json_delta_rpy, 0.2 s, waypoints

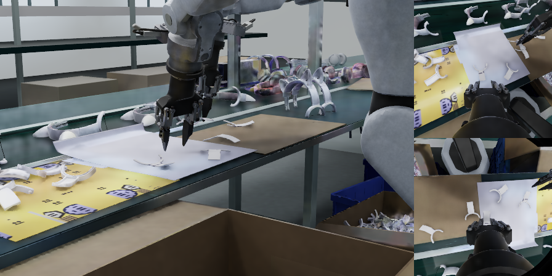R 460 -104 71, 11 12 -99, 39 91 15, 26. L 437 151 59, 25 -35 -90, -65 -75 12, 44. Camera 38 1253 323, 28 -94 -21, -96 -29 0

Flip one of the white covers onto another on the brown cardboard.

{"right": {"position": {"x": -0.1, "y": 0.9, "z": -3.1}, "rotation": {"roll": -2.2, "pitch": -1.9, "yaw": 1.5}, "grip": 0.16}, "left": {"position": {"x": 0.8, "y": 2.3, "z": -5.1}, "rotation": {"roll": 2.1, "pitch": 0.3, "yaw": 1.0}, "grip": 0.50}}
